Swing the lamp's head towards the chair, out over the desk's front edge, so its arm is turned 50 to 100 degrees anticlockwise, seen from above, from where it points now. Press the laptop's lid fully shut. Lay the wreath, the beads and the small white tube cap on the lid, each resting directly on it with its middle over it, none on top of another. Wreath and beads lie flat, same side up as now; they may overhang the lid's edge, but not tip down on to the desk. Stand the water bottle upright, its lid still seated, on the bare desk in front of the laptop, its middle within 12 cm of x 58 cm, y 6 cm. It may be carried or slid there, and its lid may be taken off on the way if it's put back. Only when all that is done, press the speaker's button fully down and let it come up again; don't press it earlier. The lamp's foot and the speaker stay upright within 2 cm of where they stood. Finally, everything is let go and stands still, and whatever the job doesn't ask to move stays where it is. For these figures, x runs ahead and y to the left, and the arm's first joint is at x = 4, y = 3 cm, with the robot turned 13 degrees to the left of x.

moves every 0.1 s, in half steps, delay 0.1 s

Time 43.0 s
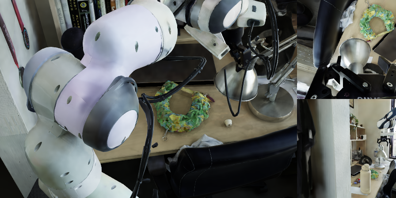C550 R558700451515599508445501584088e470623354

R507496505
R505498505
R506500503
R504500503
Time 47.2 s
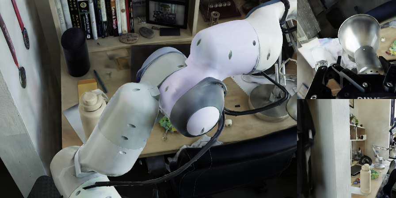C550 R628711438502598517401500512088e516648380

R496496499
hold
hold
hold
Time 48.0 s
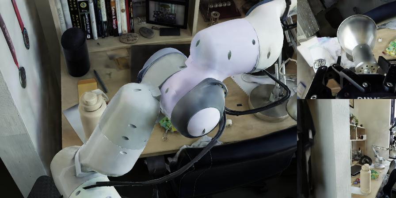C550 R627706438501598517400499508088e516648380

R407388527496504499500
R371426554492508499500
R344476574488510500500
R327514580484510502500
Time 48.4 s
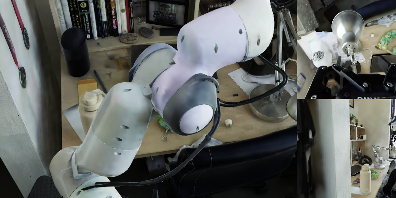C550 R617689443501598518400499507088e510643379

R325538575486510500483
R332552568486510498483
R336558559488510496469
R338562555489512494479
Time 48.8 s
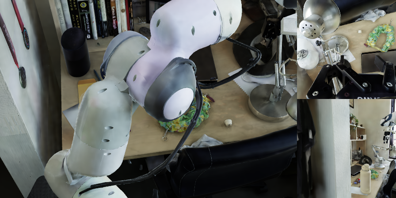C550 R592692459498599511400497509072e498636381

R341564553491512495470
R343566554491512493480
R345566554491510493468
R348566555491510493474
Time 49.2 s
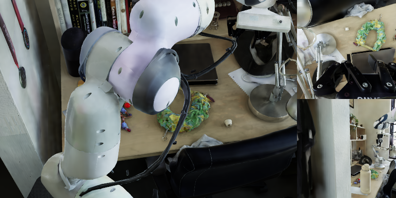C550 R566703474496600506401496511039e489632381

R357562552491510493469
R367558549491510491479
R391548539493510491481
R413540530496508489490
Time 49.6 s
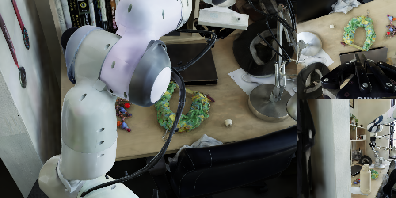C550 R546711484495600501401495513009e484632383

R452526511497508490493
R482516499499508490500
R501508490499508490500
R506506489501506490500
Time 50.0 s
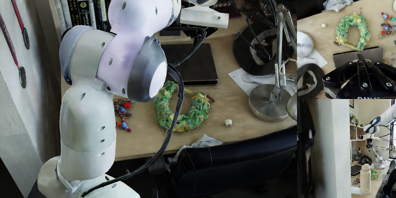C550 R537714488496600499401496514001e482632384

R506506489501506490500
R506506489501506490500
R502504486499504492500
R496500487
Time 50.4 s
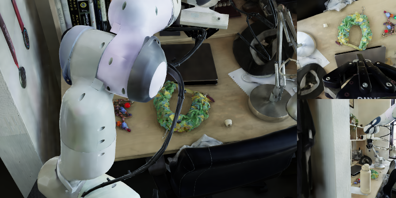C550 R539715488498600500401499516001e482631383

R493496491
R495496495
hold
hold
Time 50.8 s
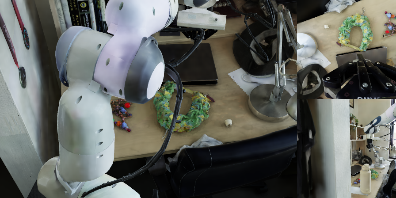C550 R537715486501600500401501516001e481630382

R504502501
R504502503
R501502504
R501502504
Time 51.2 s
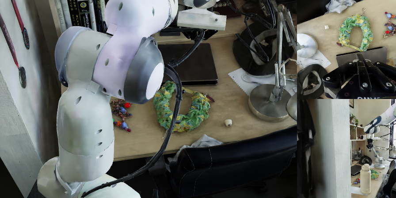C550 R538715486501600499401501517001e480630382

R501502504
R501502504
R501502504
R501502504
R501502504
R501502504
R501502504
R503500505
R503500505
R501498504
R502498502
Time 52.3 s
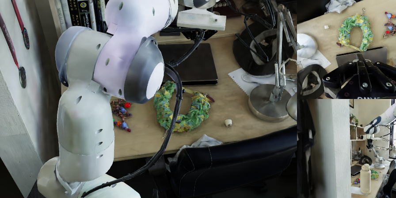C550 R538715486500600499401501517001e480630382

hold
hold
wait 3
R495530495
R489562490500502502500
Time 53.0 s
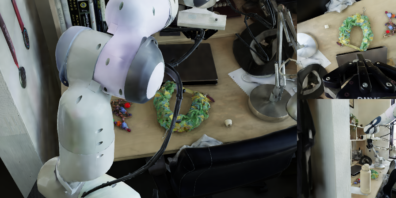C550 R538715486501600500401501517001e481631382

R478610483
R469646475
R462666470
R456670467502506500500
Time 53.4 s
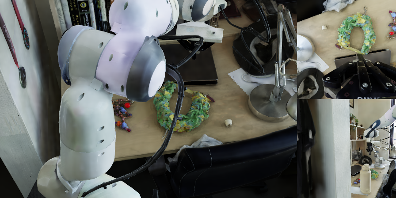C550 R537730485500600499401501516001e481632384

R457668465502506500500
R457664465502508500500
R460664470502508500500
R464664472502508500500
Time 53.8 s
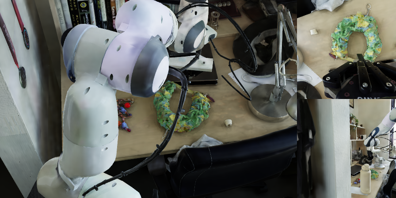C550 R532760481501600499401501516001e484636390

R473662480502508502500
R480660487502508502500
R485628478502508502500
R489600466504508503500
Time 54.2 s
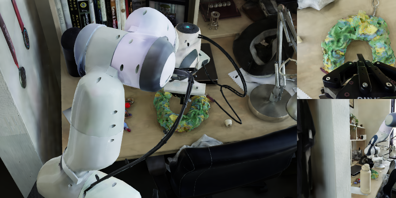C550 R530781479501600499401501517001e487641398

R490556456504508503500
R493520452504508503500
R493498450504506503500
R493488448504506503500
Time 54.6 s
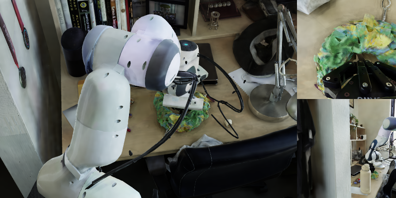C550 R529793474501600498402501518001e489646402

R490484444504504503500
R489480440
R489482438
R489480438
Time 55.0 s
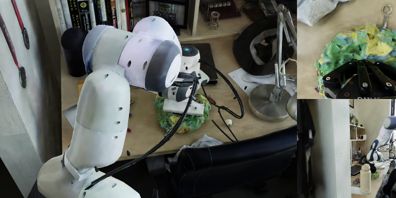C550 R530793469501600499402501519001e490644400

R489480450
R489480462
R490482472
R489482478
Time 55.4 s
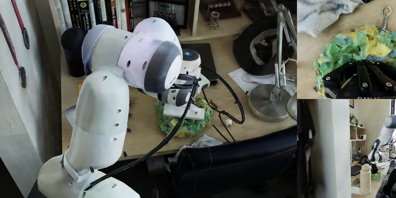C550 R530793465501600499402501519001e490643398

R491484478
R491484480
R490484482
R492486489
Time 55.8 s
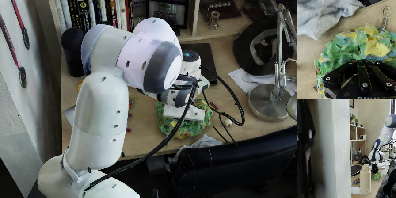C550 R529792463501600499402501520001e489641397

R493492495
R494498501
R497502504
R499504504
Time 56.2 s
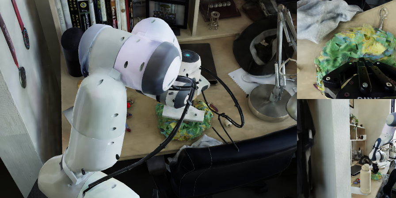C550 R528790462500600500402500520001e489640395

R501504504
R504504503
R504504503
R504504503
R501504504
R501504504
R501504504
R501504504
R501504504
R501504504
R501504504
R502504502
hold
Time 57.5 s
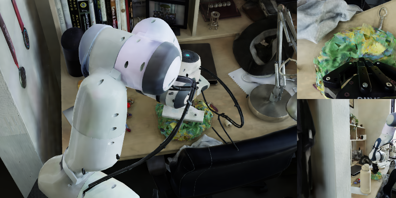C550 R528791462500600500402500520001e489640395

hold
hold
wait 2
R501470510
R499440520
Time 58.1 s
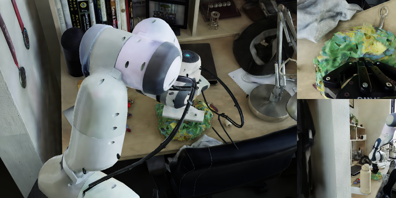C550 R529791463500600500402500520001e489640395

R496410558
R487388587496504501500
R480398624496506501500
R476422648496508501500
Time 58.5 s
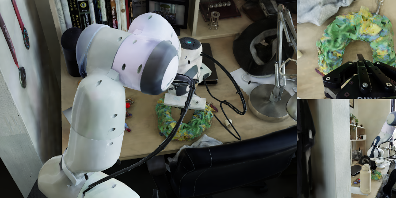C550 R529779475500600502402500519001e487640395

R476452662494508501500
R481478669492508501500
R489504674492510501500
R494518677492510499500
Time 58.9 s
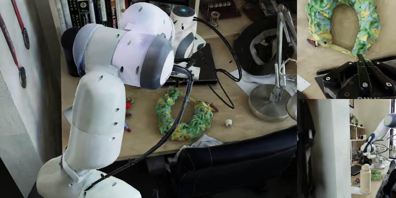C550 R525770500499600503402498521001e486646403

R499554647492510499500
R503584620492508497500
R505594574492508497500
R508590542492506497500
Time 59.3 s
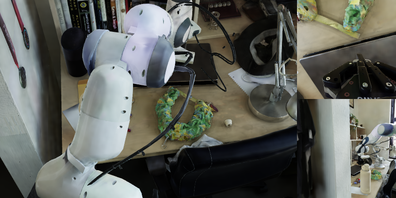C550 R523778519498600503403498523001e488659415

R507566519492506497500
R506544511493504495500
R505530507495504495500
R504526503495504495500
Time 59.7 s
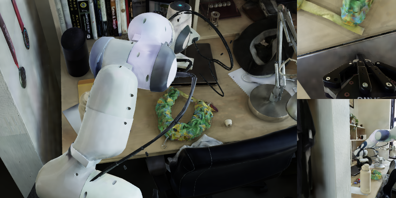C550 R524788521498600502403497523001e489668420

R504528501495504495500
R502532498495504495500
R502528498495504495500
R503528496495504495500
